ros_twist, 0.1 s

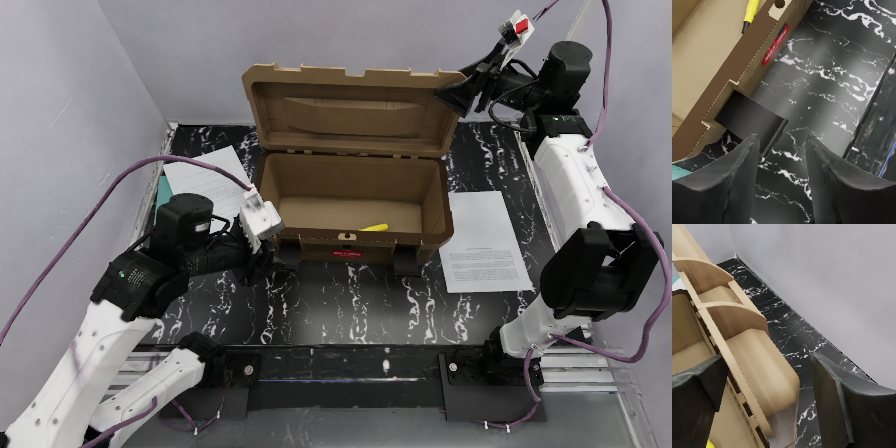R 471 -195 378, 60 80 -2, 80 -60 -3, 61. L 161 142 254, 41 -75 -53, -88 -46 -3, 34. Camera -121 24 846, 51 1 -86, -1 -100 -2

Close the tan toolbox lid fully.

right_twist: {linear: {x: 0.000, y: 0.000, z: 0.000}, angular: {x: 0.00, y: 0.00, z: 0.00}}
right_gripper: {position: 0.060}
left_twist: {linear: {x: -0.006, y: 0.000, z: 0.005}, angular: {x: 0.00, y: 0.00, z: 0.00}}
left_gripper: {position: 0.034}
